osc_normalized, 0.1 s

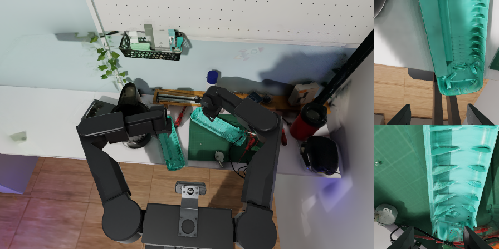R 553 -101 146, -10 -17 -98, 86 -51 0, 44. L 417 151 158, -18 -4 -98, 18 -98 1, 49. Camera -86 2 1149, 50 3 -86, 6 -100 0

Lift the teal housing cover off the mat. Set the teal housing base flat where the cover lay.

[0.001, 0.000, 0.003, -0.005, -0.001, 0.002, 0.11, -0.005, 0.001, -0.027, 0.005, 0.028, 0.002, -0.01]
